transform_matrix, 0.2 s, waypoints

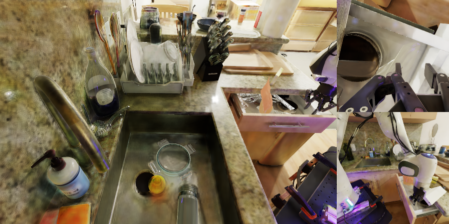R 342 -365 102, 1 0 -100, -96 29 -1, 42. Camera 277 616 650, 58 -45 -68, -59 -81 3
matrix: -0.288 -0.958 0.008 0.342 -0.958 0.288 -0.003 -0.365 0.000 -0.009 -1.000 0.102; gripper: 0.042

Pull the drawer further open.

matrix: -0.290 -0.957 0.005 0.339 -0.957 0.290 0.001 -0.362 -0.002 -0.005 -1.000 0.100
